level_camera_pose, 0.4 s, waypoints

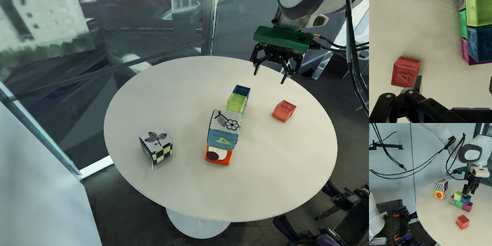R 287 341 537, 0 100 -1, -80 0 60, 87. Camera 504, -1 72 69, 100 1 0
R572585384500600499420500560087

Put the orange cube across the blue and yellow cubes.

R597604379500600500435500576087
